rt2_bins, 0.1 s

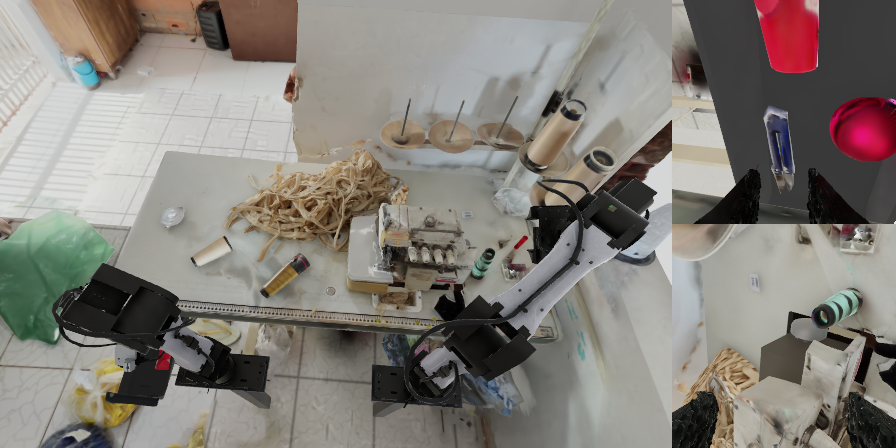R 267 -424 286, 50 -1 -86, -86 -9 -50, 64. L 89 420 -14, 17 -17 -97, 4 99 -17, 26. Camera -138 -25 926, 53 1 -85, 7 -100 3

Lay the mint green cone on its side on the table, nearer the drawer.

0 129 125 113 149 135 113 81 128 128 128 128 128 128 182
